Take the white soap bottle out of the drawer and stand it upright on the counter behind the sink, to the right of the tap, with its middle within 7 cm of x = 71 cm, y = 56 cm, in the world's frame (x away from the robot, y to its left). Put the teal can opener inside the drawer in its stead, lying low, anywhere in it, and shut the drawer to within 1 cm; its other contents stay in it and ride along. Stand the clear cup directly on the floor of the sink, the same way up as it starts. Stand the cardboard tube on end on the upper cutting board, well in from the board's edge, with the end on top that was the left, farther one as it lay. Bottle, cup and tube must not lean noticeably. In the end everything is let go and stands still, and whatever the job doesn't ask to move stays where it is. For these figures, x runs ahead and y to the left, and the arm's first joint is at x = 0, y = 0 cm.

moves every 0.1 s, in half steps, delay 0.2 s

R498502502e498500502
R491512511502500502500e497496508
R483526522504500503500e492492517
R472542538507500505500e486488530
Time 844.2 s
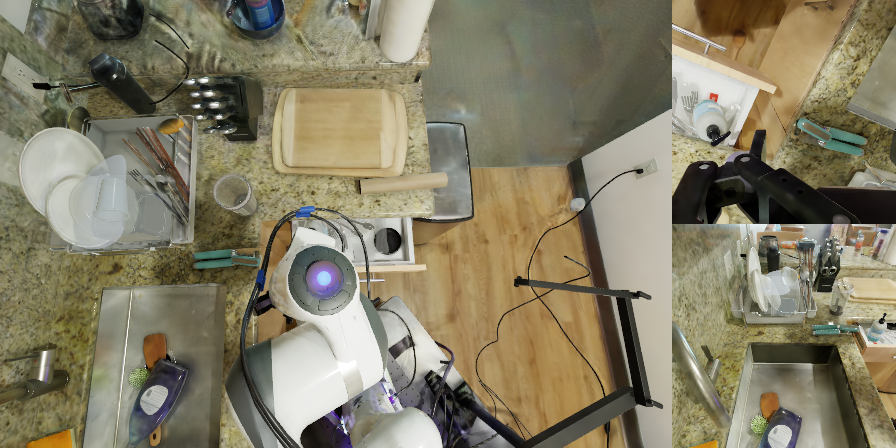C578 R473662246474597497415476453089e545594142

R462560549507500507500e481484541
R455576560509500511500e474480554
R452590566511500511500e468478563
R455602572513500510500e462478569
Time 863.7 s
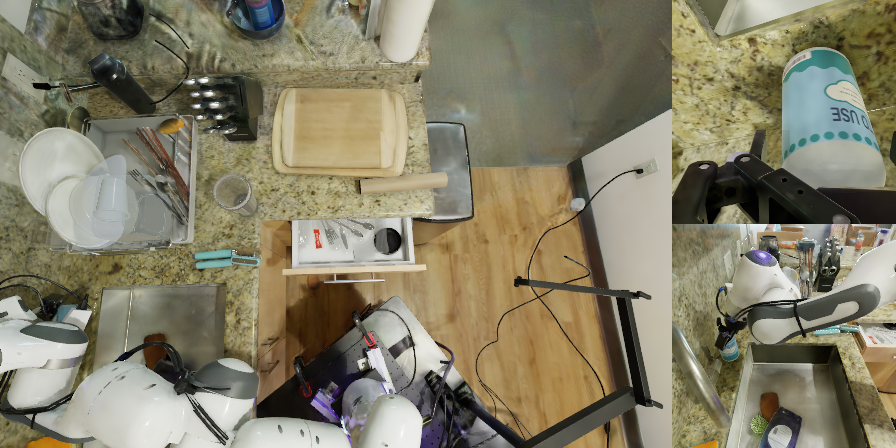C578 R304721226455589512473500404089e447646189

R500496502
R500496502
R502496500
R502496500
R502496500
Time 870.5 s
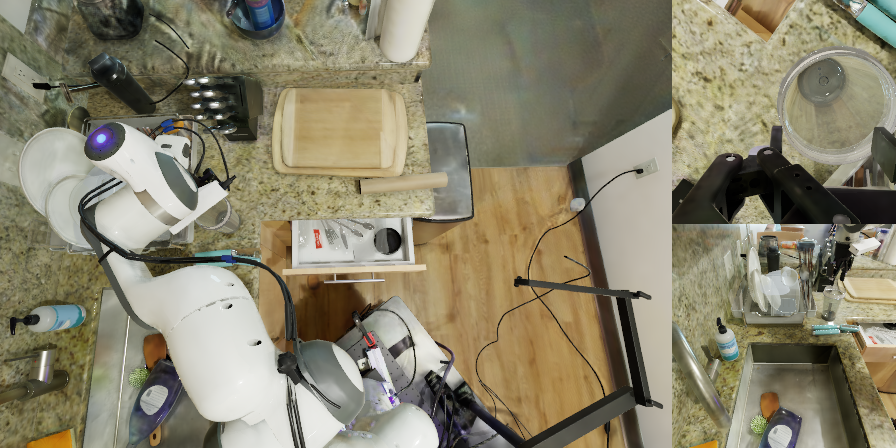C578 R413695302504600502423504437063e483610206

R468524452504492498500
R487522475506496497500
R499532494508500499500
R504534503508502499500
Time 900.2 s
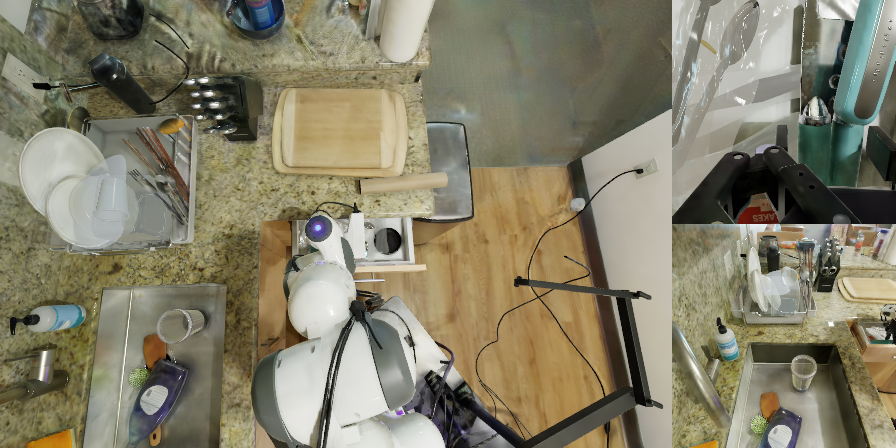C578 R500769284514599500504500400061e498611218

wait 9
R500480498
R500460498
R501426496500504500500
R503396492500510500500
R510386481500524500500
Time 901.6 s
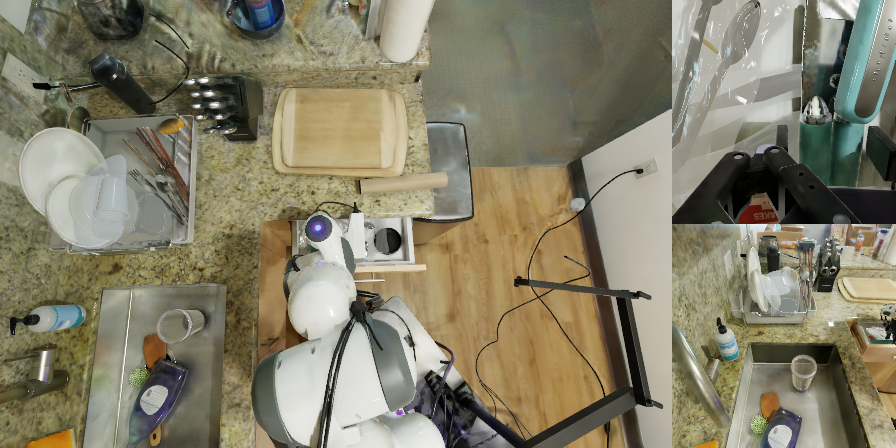C578 R500768284514599501504500400060e499610217

R513386472502538500500
R517400458504556500500
R520414447506566499500
R522432435506574499500
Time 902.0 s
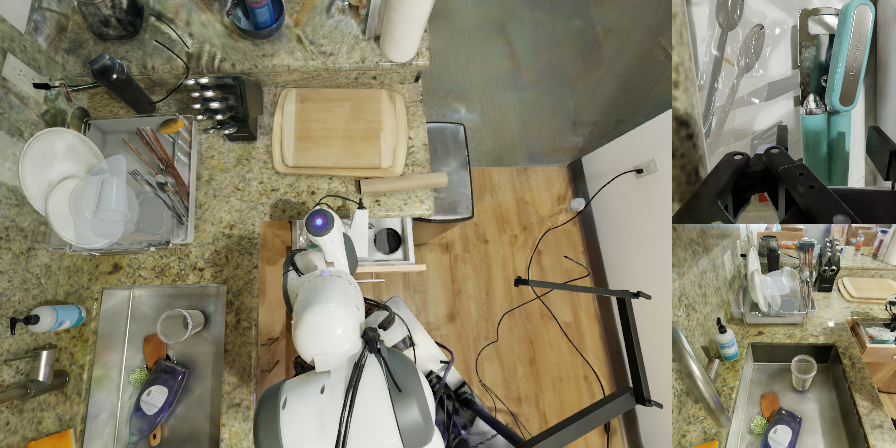C578 R501754285513599501493502400060e502602209

R527446428506576499500
R530460420506578497500
R534470417506578497500
R535478411506578499500
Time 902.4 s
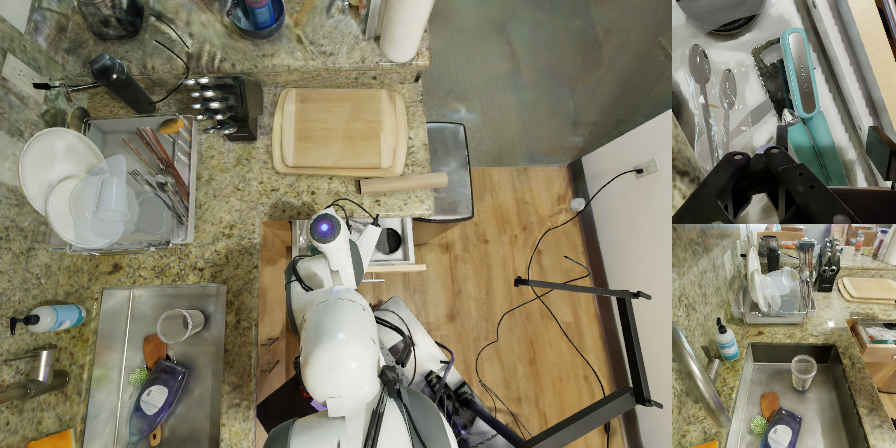C578 R504746278512599500459505409060e506596200

R535484411508578499500
R533486411510580499500
R530488414510580501500
R528492416512578500500
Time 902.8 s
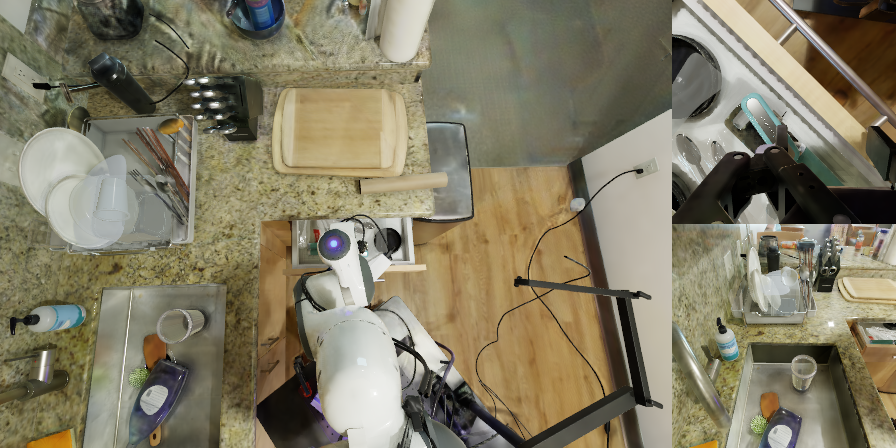C578 R510745266513599497427507432060e511592193

R528494418512578502500
R525504424514574502500
R524514431514568502500
R519534445512554502500
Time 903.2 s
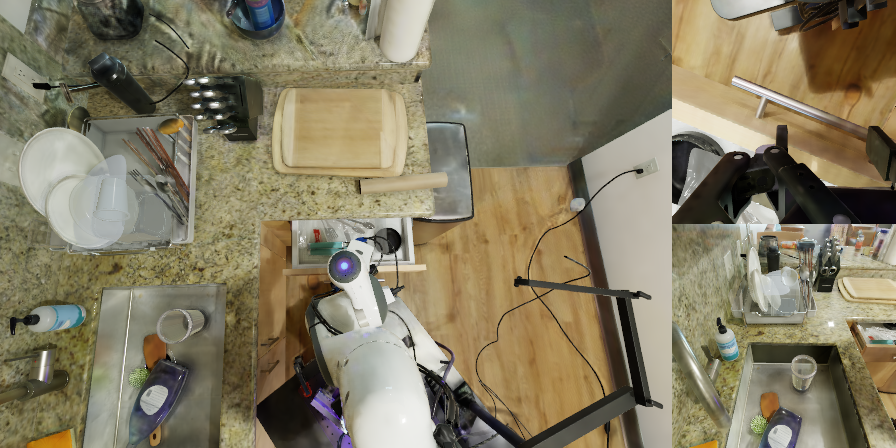C578 R515746255513599496409510460060e517590188

R517552460512542502500
R514572480512528500500
R515592492510518499500
R514596500507508495500
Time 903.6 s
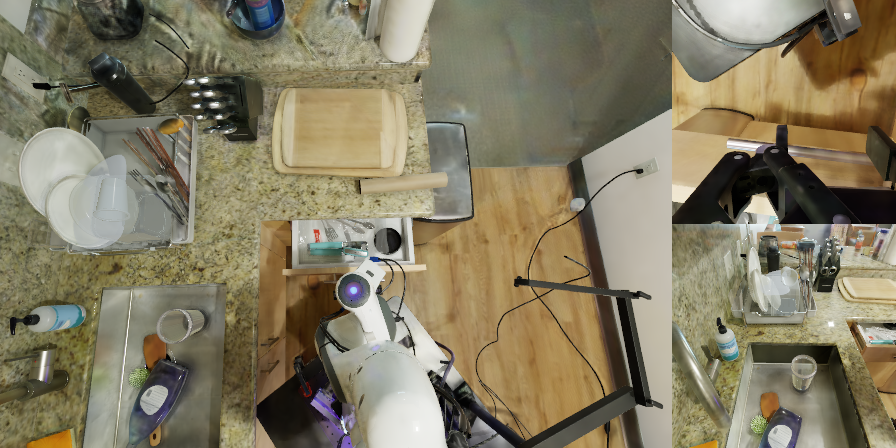C578 R517751245509600499401509490060e518590188

R515594504503502494500
R513578521503500496500
R509564541506500497500
R508538562508500499500
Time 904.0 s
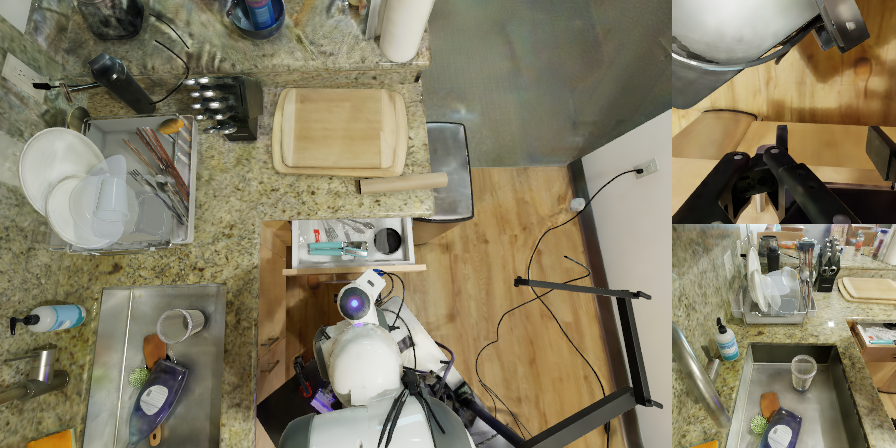C578 R517763243509600504401509496060e510596202

R505522572508500499500
R501510589510500501500
R497504601514500502500
R498504613517500504500
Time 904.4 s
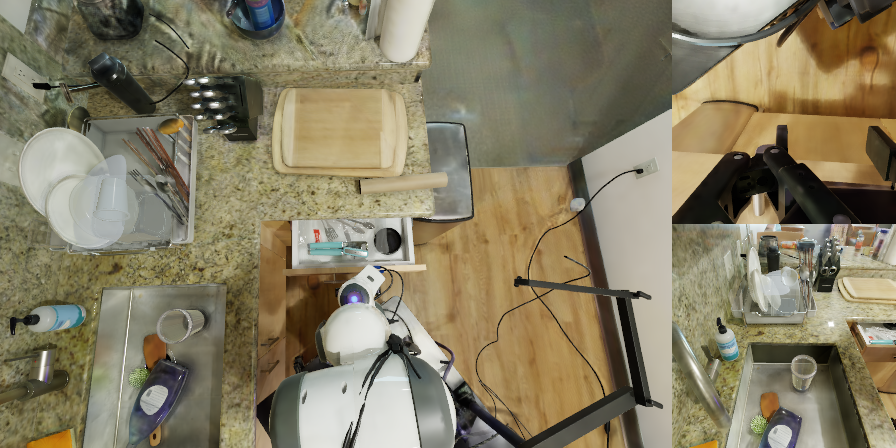C578 R518768249510599507401510496060e507602211

R496502631521498505500
R496502646523498505500
R497500652525498505500
R497500654527498505500
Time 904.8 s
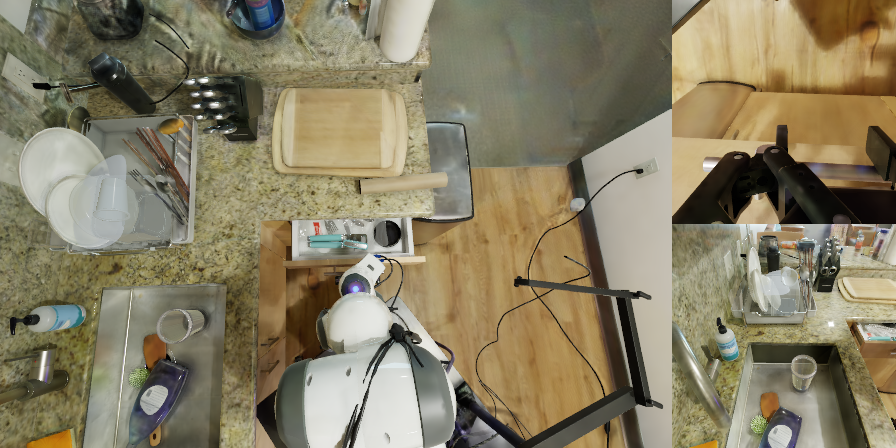C578 R518768261508599514400508496060e508605214

R497500654527496507500
R495500652527496507500
R497500650525496507500
R497500633523496505500
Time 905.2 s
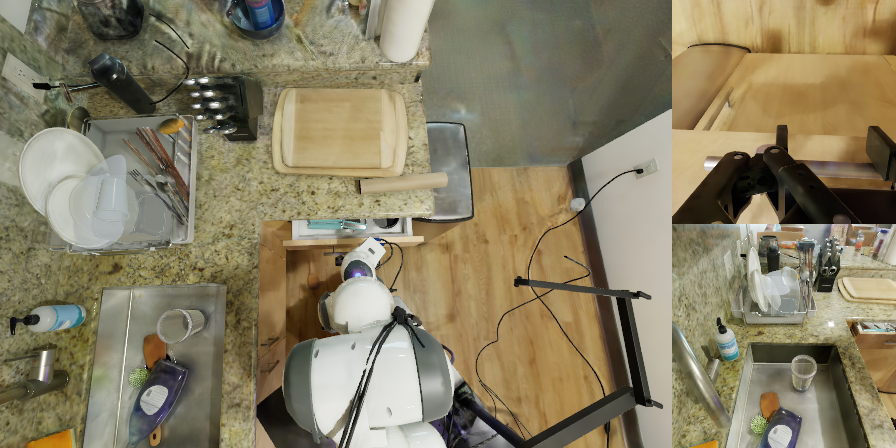C578 R517768278505597525400506497060e509609220

R497500619519496506500
R496500599517498504500
R496500583512498502500
R497500571510498501500
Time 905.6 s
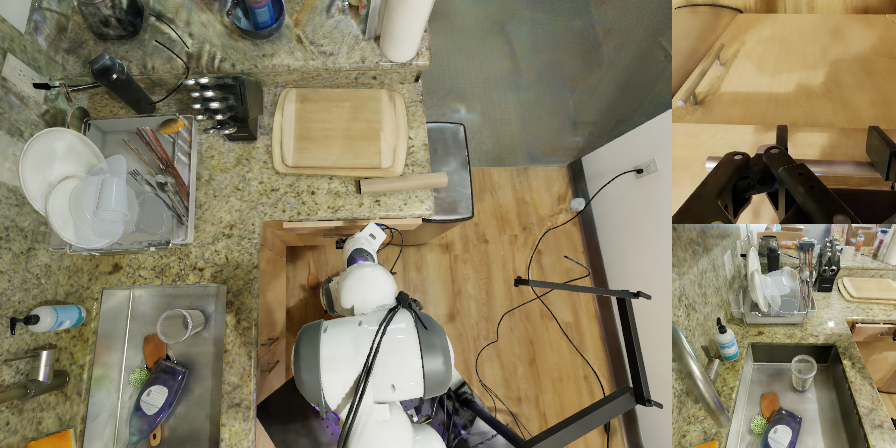C578 R517768292503594533400504497060e511613224

R496500565510498501500
R496500551508498501500
R497500543506498501500
R498500532
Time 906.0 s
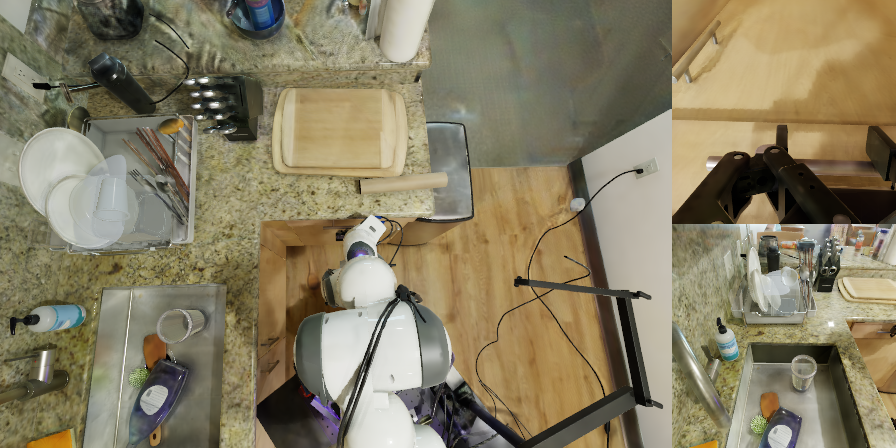C578 R516768300503593537400504497060e511616227

R498500529
R497500527
R499500526
R499500524
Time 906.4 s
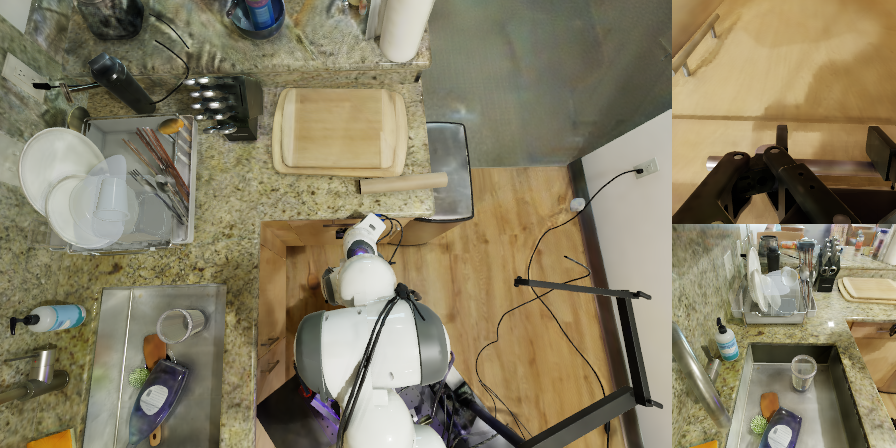C578 R516768302503593538400504496060e511617227

R498500518
R499500510
R497498508
R497496508
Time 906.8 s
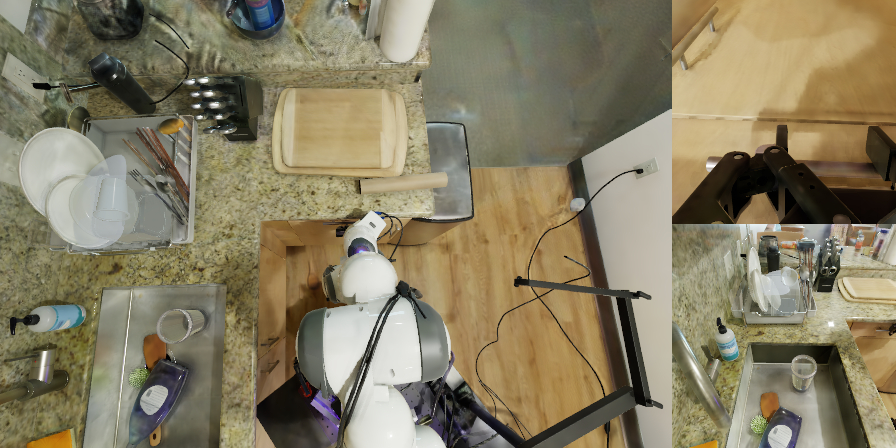C578 R516768304502592538400504495060e512618228

R497496508
R497496508
R497496508
R497496508
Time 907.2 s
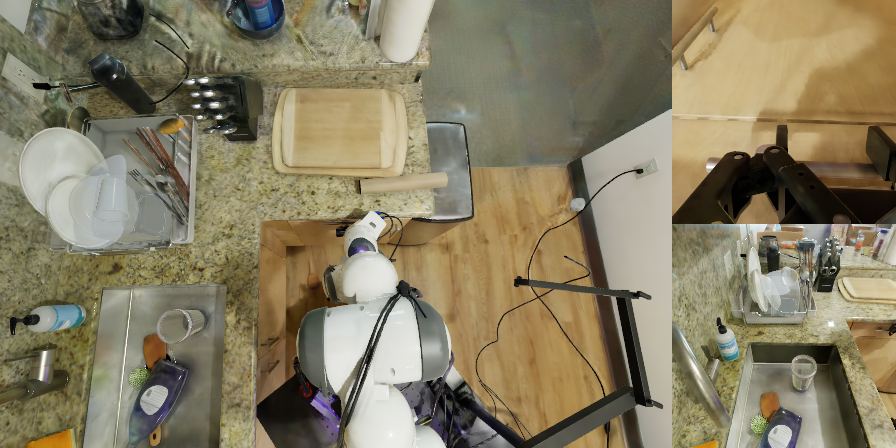C578 R516768304502592538400504496060e512618228

R497496508
R497496508
R497496508
R497482494498500500514
R498468480496500497514
R500436456489498493511
R503406431480496488500
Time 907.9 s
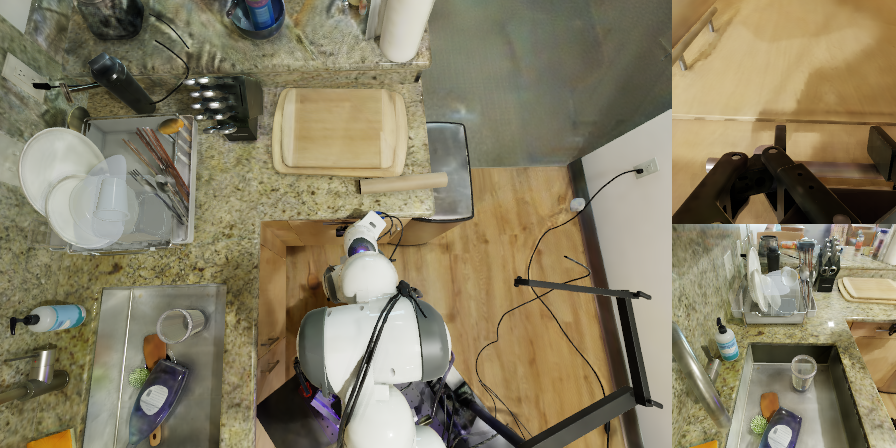C578 R516768304502592538400504496062e512618228

R504374423474482483500
R502356419467468480500
R501354415461456479500
R504354423459448477500
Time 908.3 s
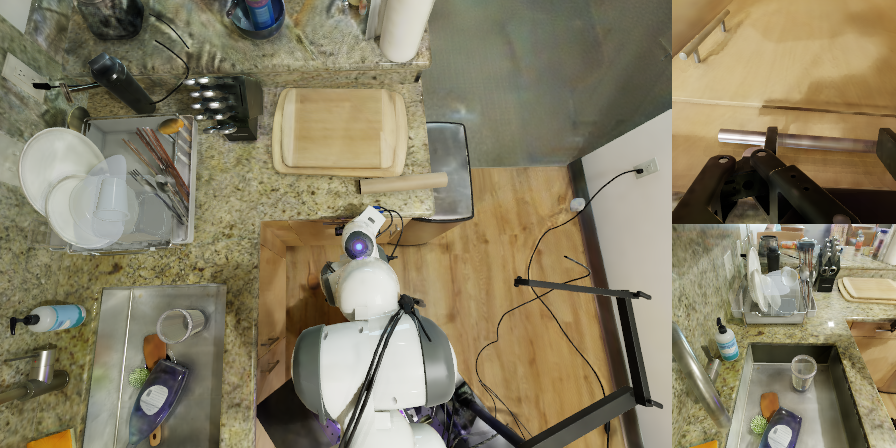C578 R516759302505594533401509491073e512610220

R508362438459444475500
R516376452458440473500
R527398470460438469500
R533418488462438467500
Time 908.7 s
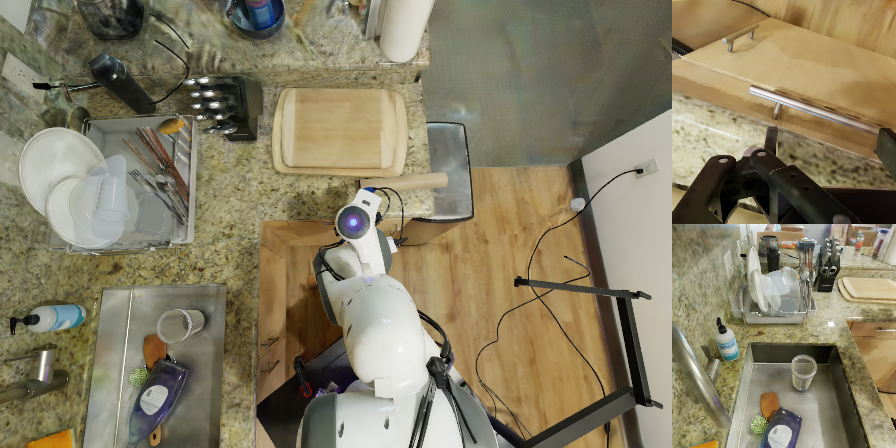C578 R517738299511598519408517465073e516597204

R541438509465438462500
R548450526467438460500
R554462542469438460500
R555472554470440457500
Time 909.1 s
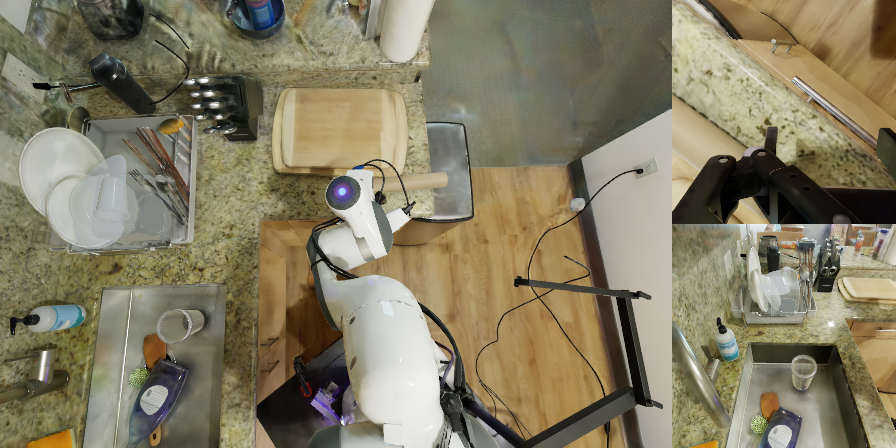C578 R523722303525596511427526436073e517594198

R558480561470440457500
R561482565470440455500
R561484569470440455500
R559486569472440455500
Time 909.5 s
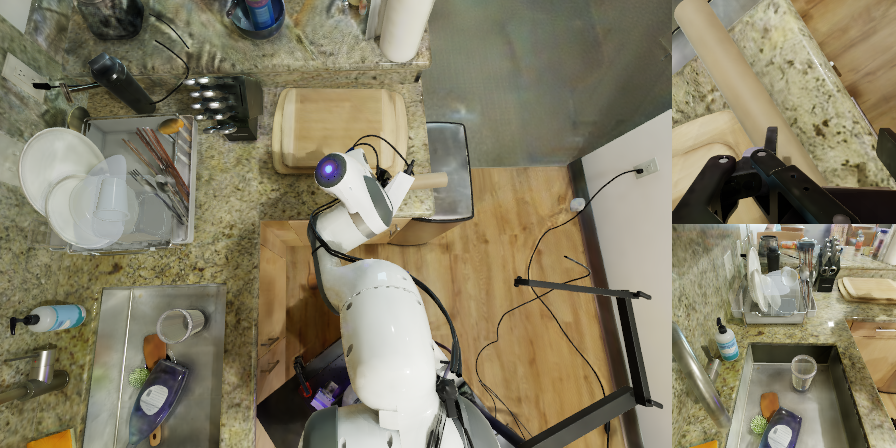C578 R532714314542590513457532415073e516596203

R554500562473446459500
R547512555475450461500
R533540538478462468500
R519562526483470476500
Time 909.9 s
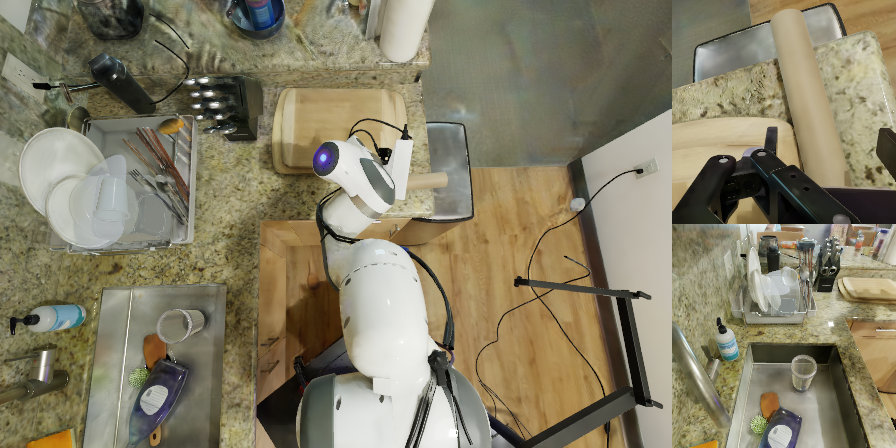C578 R543710327556581520491529405073e515600210

R505568509486482486500
R498564498489490493500
R495544491491494495500
R495524489494496497500
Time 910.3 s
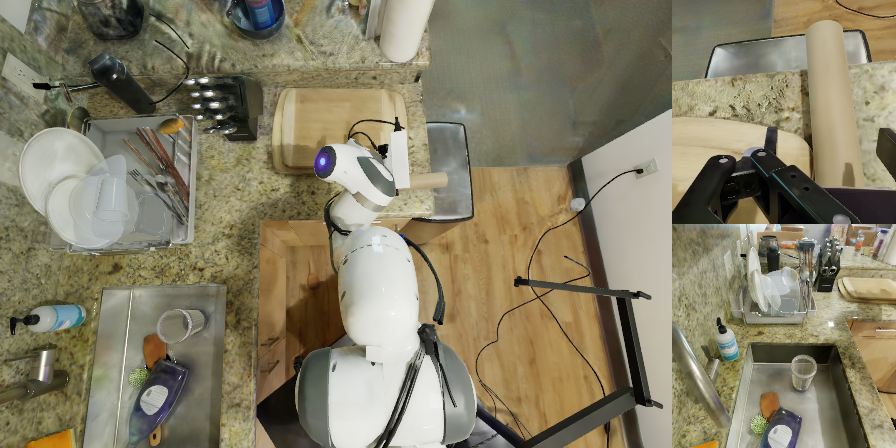C578 R547716333562575523508524403073e514605216

R492514485494498497500
R492510483
R492510481
R493512479494498499500
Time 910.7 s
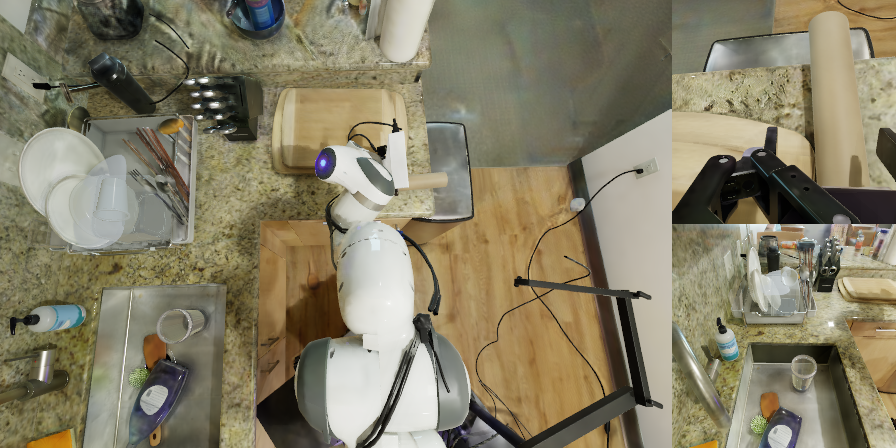C578 R547719334562575523509523403073e513607218

R493512479
R496510480
R498506482
R499502488
